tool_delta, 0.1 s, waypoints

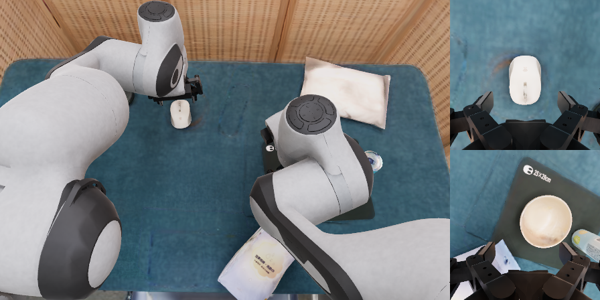R 178 707 226, 16 99 5, 89 -16 43, 85. L -124 781 465, 0 100 0, -99 0 -12, 85. Camera 868, 1 93 37, 100 -2 0

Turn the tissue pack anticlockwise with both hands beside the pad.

R451486486510495490501 L500500500
